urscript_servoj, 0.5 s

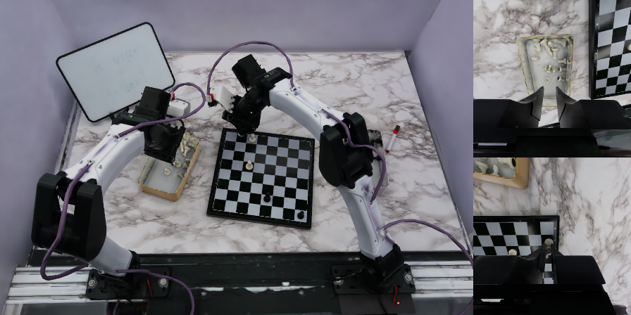R joints 34 136 122 -55 -20 -44, 419 17 60, 9 47 -88, 99 -15 2, 13. L joints -16 88 62 -38 3 7, 314 216 92, 39 -16 -91, -37 -93 1, 29. Camera -169 45 953, 48 -1 -88, -2 -100 1
servoj([0.5921, 2.3778, 2.1291, -0.9545, -0.3506, -0.7666]) # right
rq_move(219) # right
servoj([-0.2743, 1.5336, 1.0761, -0.6646, 0.0589, 0.1198]) # left
rq_move(171) # left

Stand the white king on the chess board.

servoj([0.5887, 2.4017, 2.1243, -0.9592, -0.3530, -0.7678]) # right
rq_move(255) # right
rq_move(170) # left
